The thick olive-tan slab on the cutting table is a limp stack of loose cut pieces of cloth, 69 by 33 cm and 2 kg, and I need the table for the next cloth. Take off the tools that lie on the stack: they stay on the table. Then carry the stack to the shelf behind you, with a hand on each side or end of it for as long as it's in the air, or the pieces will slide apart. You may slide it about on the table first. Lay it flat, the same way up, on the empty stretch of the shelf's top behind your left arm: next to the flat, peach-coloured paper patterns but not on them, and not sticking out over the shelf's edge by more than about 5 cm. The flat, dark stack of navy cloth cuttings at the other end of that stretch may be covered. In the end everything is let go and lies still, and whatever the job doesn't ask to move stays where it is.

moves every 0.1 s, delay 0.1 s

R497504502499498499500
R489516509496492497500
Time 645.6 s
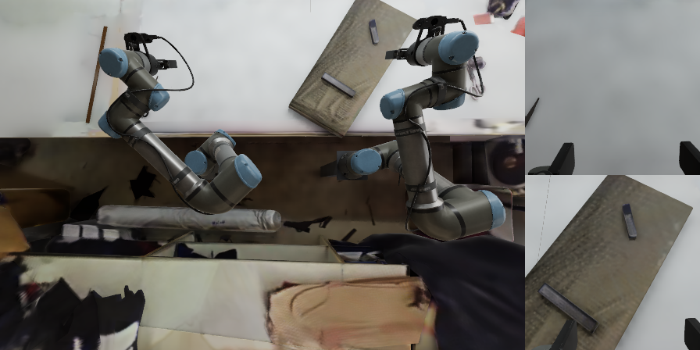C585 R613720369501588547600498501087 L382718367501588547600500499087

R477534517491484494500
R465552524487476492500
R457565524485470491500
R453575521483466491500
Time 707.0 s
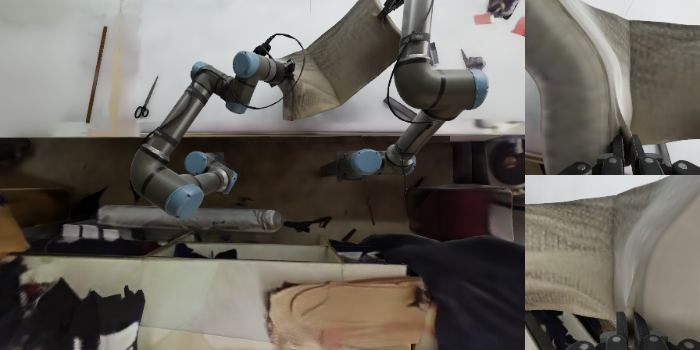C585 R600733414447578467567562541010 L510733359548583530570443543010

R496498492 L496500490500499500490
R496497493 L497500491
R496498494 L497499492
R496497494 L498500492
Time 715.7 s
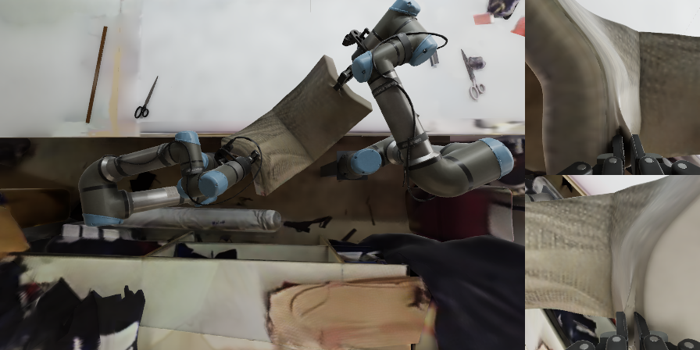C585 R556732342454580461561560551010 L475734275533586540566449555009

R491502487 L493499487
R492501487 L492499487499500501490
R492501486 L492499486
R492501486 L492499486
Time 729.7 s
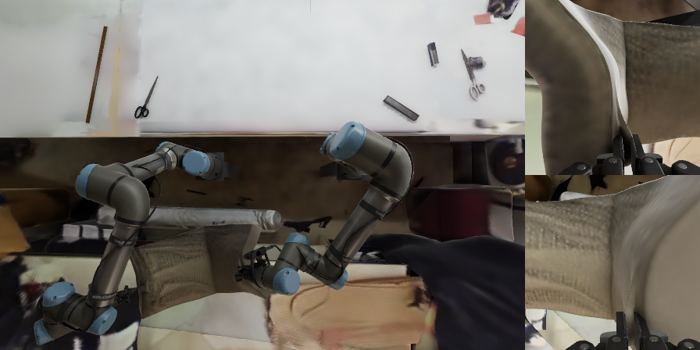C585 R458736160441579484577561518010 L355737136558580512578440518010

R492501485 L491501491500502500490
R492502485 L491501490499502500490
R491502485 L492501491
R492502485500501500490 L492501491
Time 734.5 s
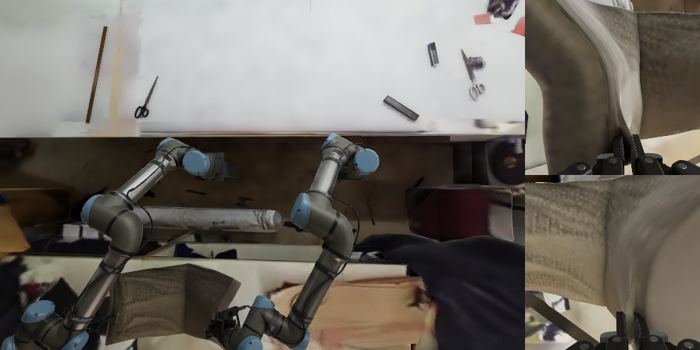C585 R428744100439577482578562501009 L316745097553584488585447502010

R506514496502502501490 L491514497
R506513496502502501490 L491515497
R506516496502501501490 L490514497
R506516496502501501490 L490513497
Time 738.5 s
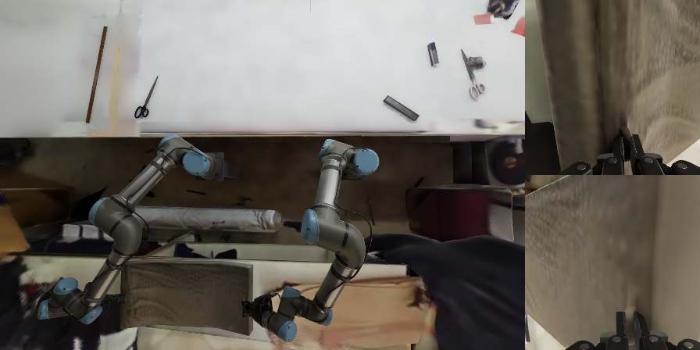C585 R452794095430572499572570500009 L291795093561577482578438501009

R503515501 L498513500
R503514502 L499512500500500498490
R503513502 L499512500
R503513502 L500511499
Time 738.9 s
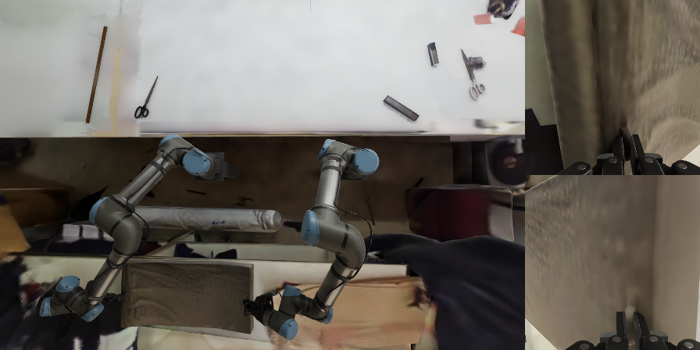C585 R453797095430572498572570500009 L289799093562576481578437501009

R502512501 L500510499
R502511501 L500509499
R501510502501500501490 L500509500500500498490
R501509502 L501508500
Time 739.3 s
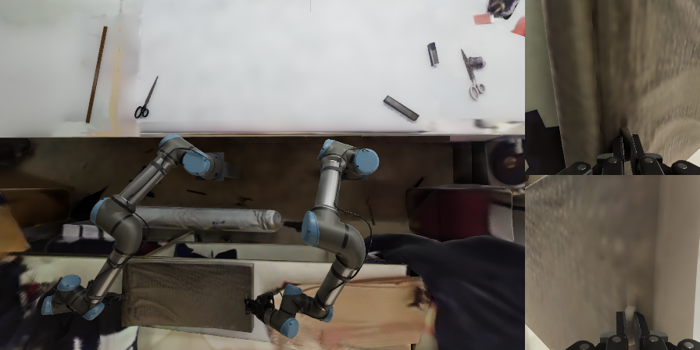C585 R454800095430572499572570501009 L288801093562576481578437501009

R501509502 L501508500
R501509502 L501507500
R501509502 L501507500
R501509502 L501506500
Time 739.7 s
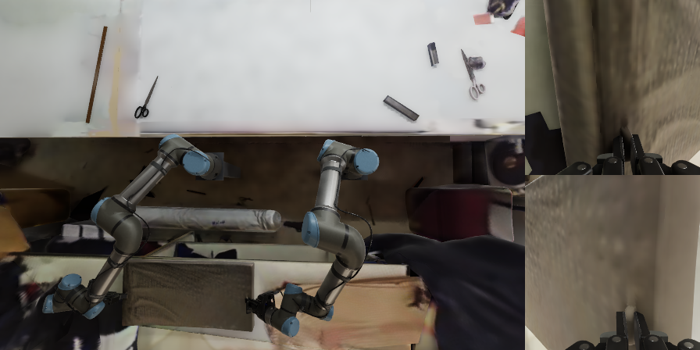C585 R455801095430571498571570501009 L288802093563575480577436501009

R501508501 L501506500
R501508501 L501506500
R501507501 L501506500
R500507502 L501506500
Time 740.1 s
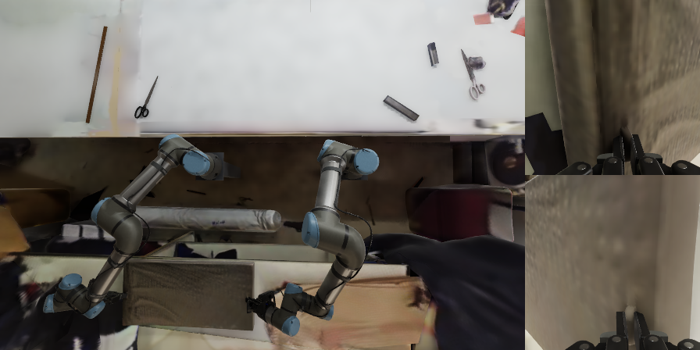C585 R455802095430571499571570501009 L288803093563575480577436501009

R501507502 L501506500
R501507502 L501506500500501499490
R501507502 L501506500
R500507502 L501505500
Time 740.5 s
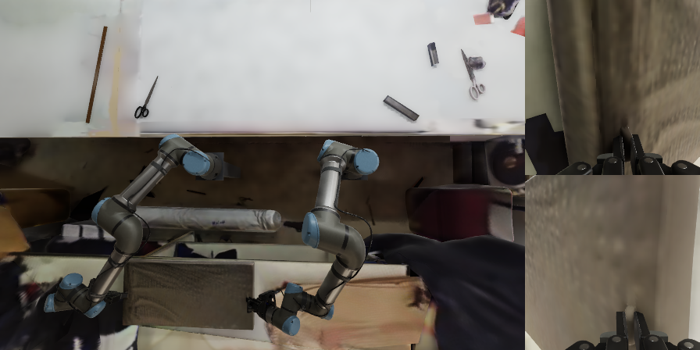C585 R456803095430571498571570501009 L287805093563575480577436501009

R501508502 L501503499
R501508501501500501490 L501503499
R500507501 L501504500
R500506501 L502503500
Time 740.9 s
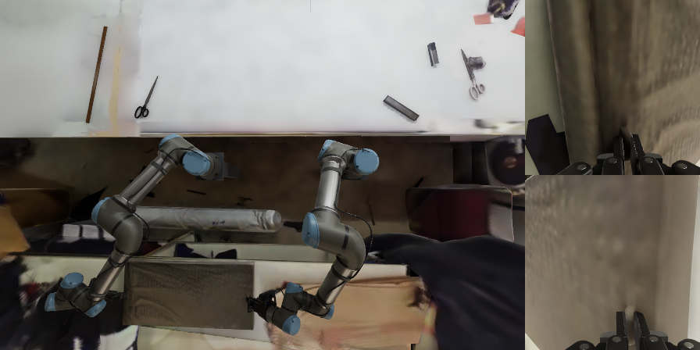C585 R456804095430571498571570501009 L287805092563575479577436501009

R500505502 L502503500
R500504502 L502503501
R500504502 L501502500
R500503501 L501502500
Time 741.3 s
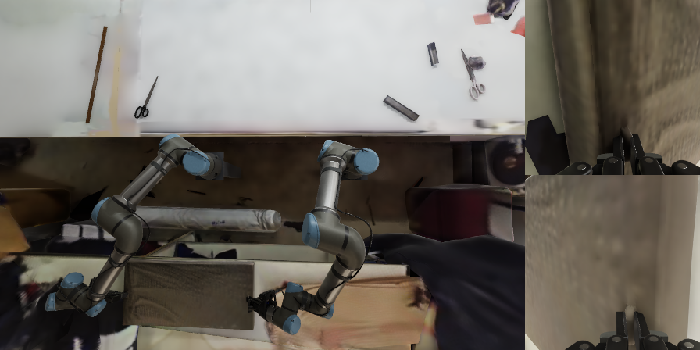C585 R456805095429571498571571501009 L287806093563575479576435501009

R500503501
R500502501
hold
hold
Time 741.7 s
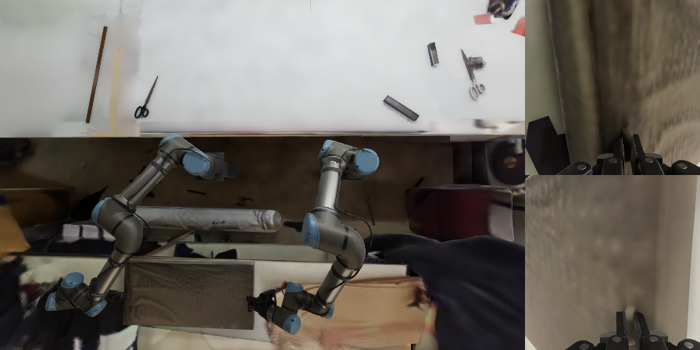C585 R456805095429571499571571501009 L287806093563575480576435501009

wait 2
R500499500500500500540 L501500500500500499540
R500499500500500500540 L501499500500500499540
R500498500500500500540 L501499500500500499540
R500498500500500500540 L499499500500500500540
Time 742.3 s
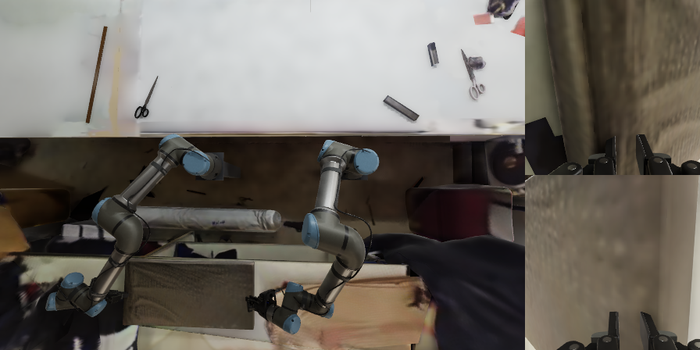C585 R456805095429571499571571501027 L288806093564574480576435501027

R501493500500500500540 L498494503500500500540
R502487499499500500540 L497489506500500500540
R504483499499500500527 L496485509500500500528
R505483499499500500514 L495483509500500501515
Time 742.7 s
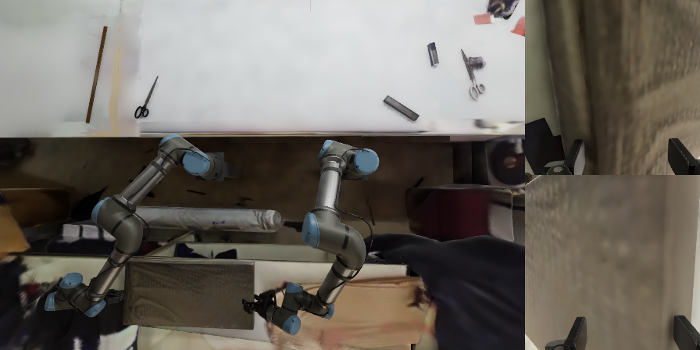C585 R456804096429571500571571501073 L288805093564574480575434501072

R505484499 L496483509
R504484498 L496484509
R504484498 L496484509
R504482498 L496484508
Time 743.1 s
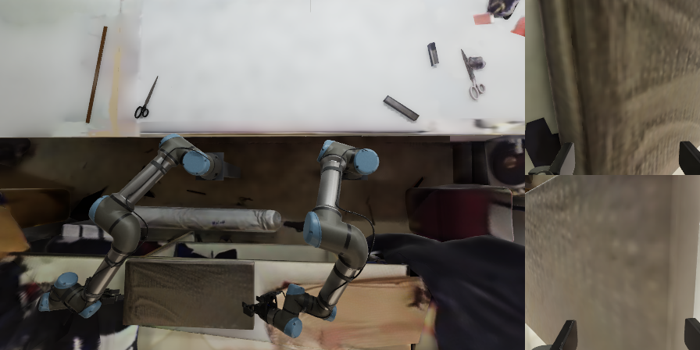C585 R457799096429571499571571501087 L286799096564574480576435501087

R504481498 L496483508
R504482498 L496482508
R504482498 L495481509
R504482499 L495482508
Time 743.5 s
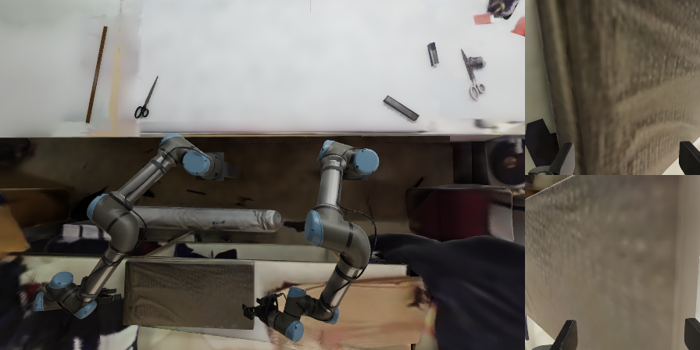C585 R458794096429571499571571501087 L285795099564574480576435500087

R504486498 L496487506
R503491498 L498492503
R501496498 L499495501
R501496499 L499497501
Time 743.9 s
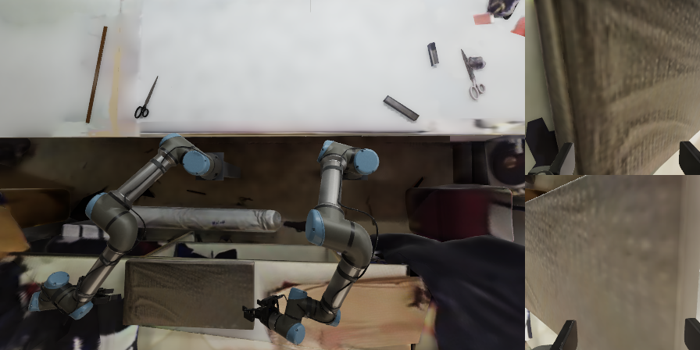C585 R459790096429571499571571501087 L284791101564574480576435501087

R501496499 L499498501
R501497499 L499498501
L499498501
L499497501
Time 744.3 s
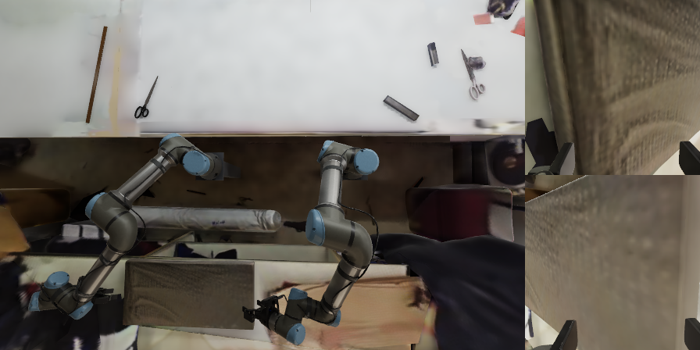C585 R459789095429571499571571501087 L284791101564574480576435501087

L499498500
hold
hold
L500502501
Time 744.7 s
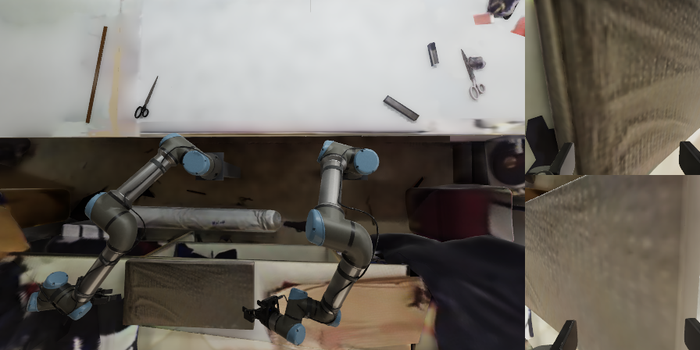C585 R459789095429571499571571501087 L284789101563575480576435501087

L500502501
hold
hold
hold
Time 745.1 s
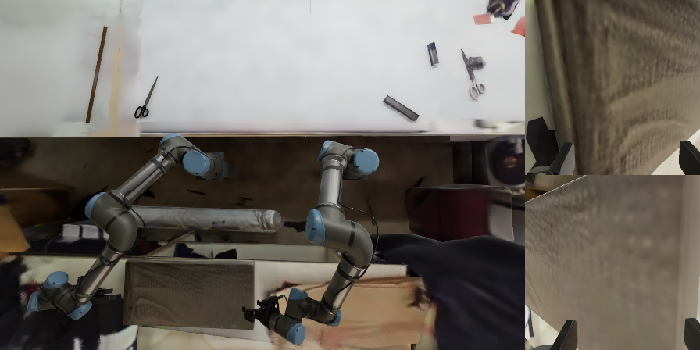C585 R459789095429571499571571501087 L284790101564574480576435501087

hold
hold
hold
hold
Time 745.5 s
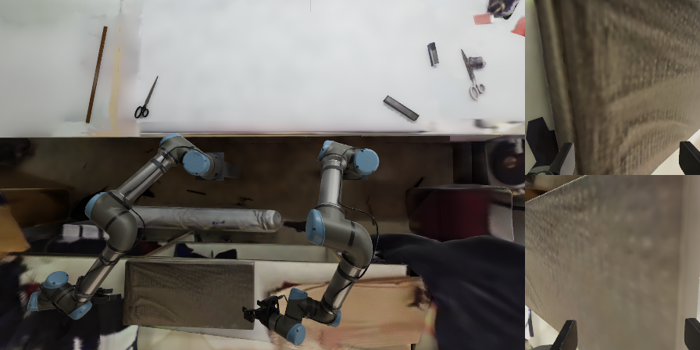C585 R459789095429571499571571501087 L284790101564574480576435501087

hold
hold
hold
hold
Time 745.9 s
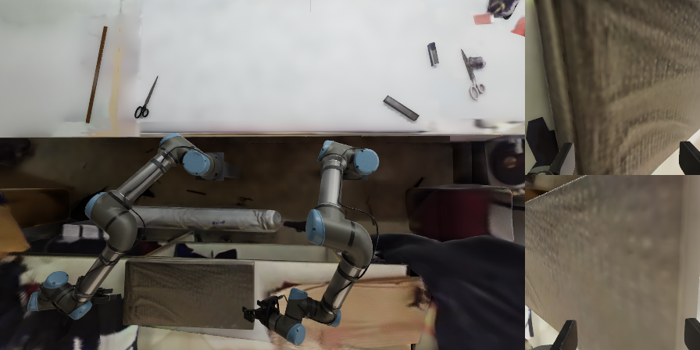C585 R459789095429571499571571501087 L284790101564574480576435501087

hold
hold
hold
hold
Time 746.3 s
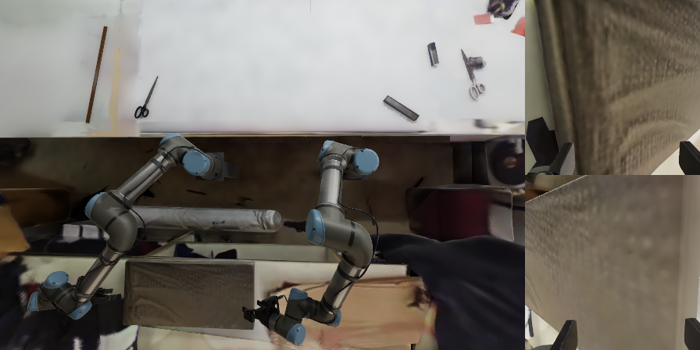C585 R459789095429571499571571501087 L284790101564574480576435501087

done
